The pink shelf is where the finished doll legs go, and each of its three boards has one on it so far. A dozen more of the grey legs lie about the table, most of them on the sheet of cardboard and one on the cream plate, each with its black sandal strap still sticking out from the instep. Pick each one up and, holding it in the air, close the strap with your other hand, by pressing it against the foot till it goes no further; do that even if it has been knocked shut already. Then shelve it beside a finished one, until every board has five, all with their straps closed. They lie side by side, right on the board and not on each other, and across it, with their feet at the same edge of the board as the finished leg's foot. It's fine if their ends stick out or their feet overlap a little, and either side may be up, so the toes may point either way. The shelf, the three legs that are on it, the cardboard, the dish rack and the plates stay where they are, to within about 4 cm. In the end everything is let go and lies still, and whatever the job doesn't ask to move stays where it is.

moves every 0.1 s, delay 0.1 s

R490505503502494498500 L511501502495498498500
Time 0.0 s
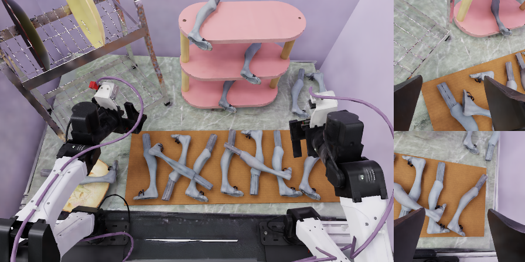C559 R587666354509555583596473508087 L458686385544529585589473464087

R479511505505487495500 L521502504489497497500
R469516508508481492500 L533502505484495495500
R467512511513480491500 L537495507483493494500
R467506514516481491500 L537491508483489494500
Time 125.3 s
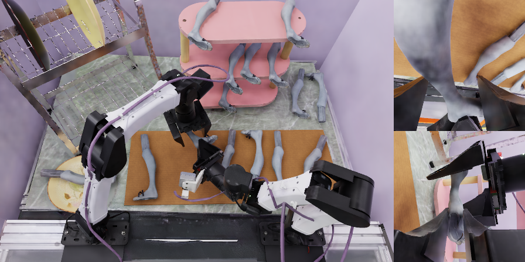C559 R509694361431508572510403520020 L505703370509599509592488537071

L503494487
L503494488
L503495489498501498500
L503497489497502499500
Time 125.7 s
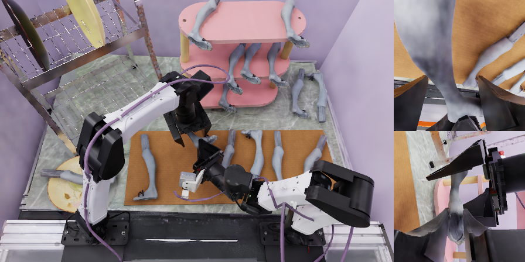C559 R509694361431508572510403520020 L506702370509599511592487538071

L502497489497502499500
L502497489497502499500
L503497490497502499500
L503497491498502499500
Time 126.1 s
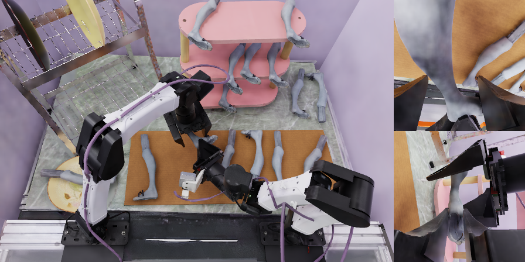C559 R509694361431508572510403520020 L506702369509599512592487538071

L501499493497501499500
L498499496
L498500496
L498499496
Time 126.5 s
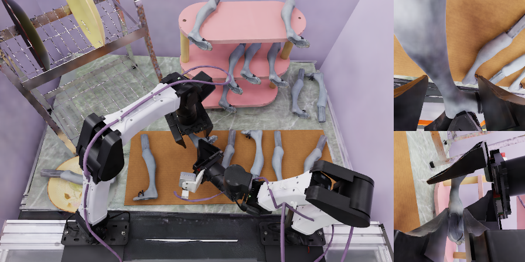C559 R509694361431508572510403521020 L507702368510599511592486537071

L499499497
L499500497
L499499497
L499500497
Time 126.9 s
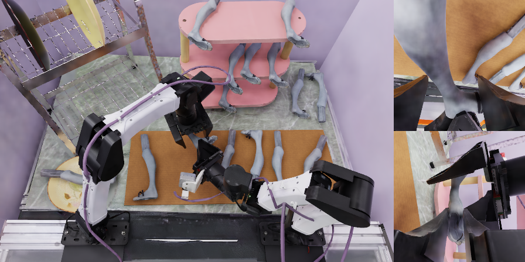C559 R509694361431508572510403521020 L507702368511599511592486537071

L499500498
L499500498
L499500498
hold
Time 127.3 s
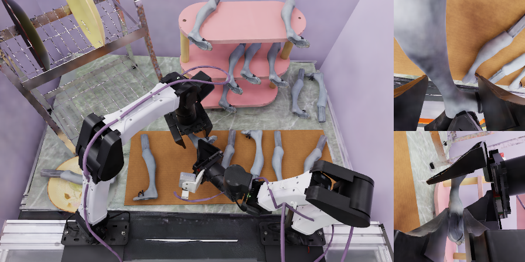C559 R508694361430508571510403520020 L507702368511599510592486538071

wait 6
R503505498498502499490 L498490500501501499500
R505509495497503499490 L497479501503501498500
R513519487494507497490 L496473502503501497500
R522530481491512495490 L497468505505501496500
R527535481489514494490 L499468510507500496500
R538540479490517492490 L499472517510499496500
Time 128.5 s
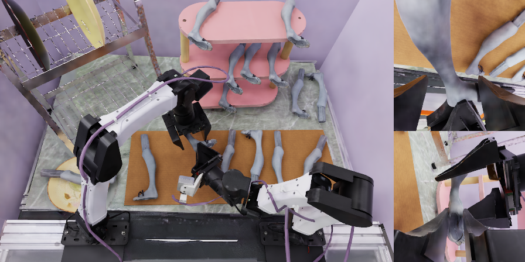C559 R508695357433509574512403522020 L505697364512599505592487537072

R545540476491517491490 L500478524512498498500
R549537473493518490490 L500482527513498498500
R553523475498520492490 L501484530515499498495
R556511478502522493490 L501487532516499499495
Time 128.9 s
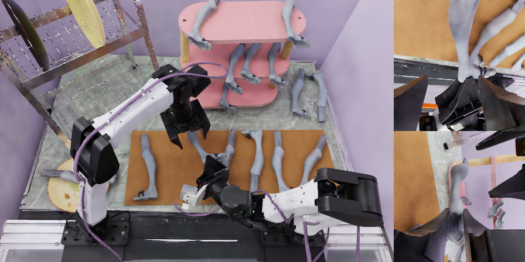C559 R516701350443516581511404527020 L505691362514599504592485535071

R555506483504521493490 L502488532517499499500
R550494490506519494490 L504492534518499500500
R545485496507517494490 L506496535519500500500
R540477498507516494490 L507499536520501501500
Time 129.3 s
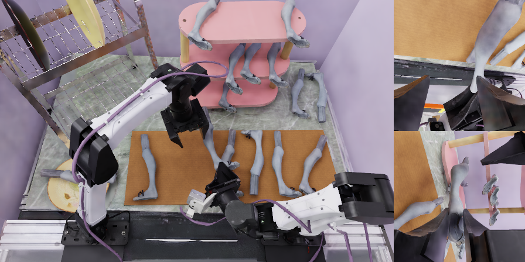C559 R525696344455512589518404522020 L504690362515599505593484533067

R531483498506512493490 L507500536519500501500
R524478499505510492490 L508503537520500501494
R519474501505508492490 L509507538520500501494
R518466503505507493490 L510510538520501502495
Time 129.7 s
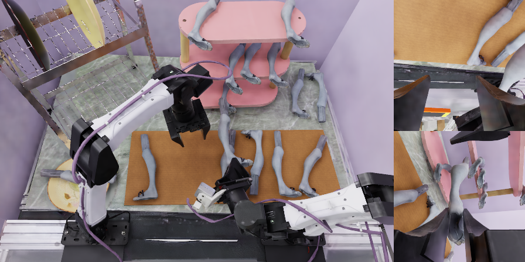C559 R533687344466506594524404515020 L505691362514599509595484528064

R515473502504505493490 L510507538520500501500
R514474504503505492490 L512508539520500501500
R515474506503505491490 L513511539520500501500
R516469509502505491490 L515512539521500502500
